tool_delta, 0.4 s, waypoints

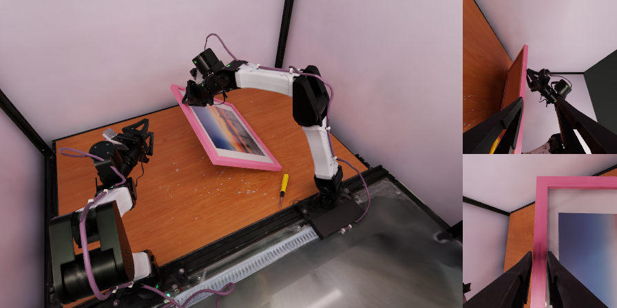R -162 567 737, -69 67 28, 72 60 35, 20. L -252 519 546, 28 -4 96, -2 -100 -4, 48. Camera 782, 0 76 65, 100 0 0

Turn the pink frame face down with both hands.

R525495467516498509481 L473500533487500488499
